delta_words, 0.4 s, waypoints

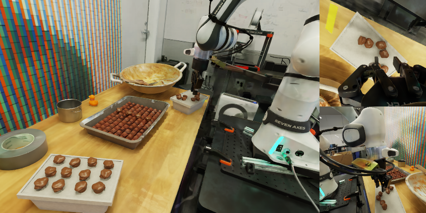R 209 305 842, -1 100 0, 5 0 -100, 36. Camera 417, 5 44 90, 99 -11 0

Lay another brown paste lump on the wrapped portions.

R left 2 down 34 away 1 tipaway 0 close 1
